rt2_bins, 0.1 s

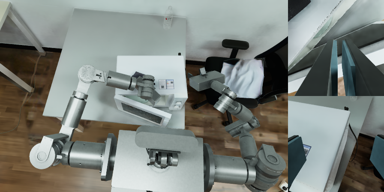R 491 -198 130, 66 35 -66, 42 -91 -6, 71. L 358 61 49, 8 1 -100, -63 -77 -6, 5. Camera -37 54 1063, 37 2 -93, 10 -100 2

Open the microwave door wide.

0 128 128 128 128 128 128 31 129 128 120 128 128 128 246
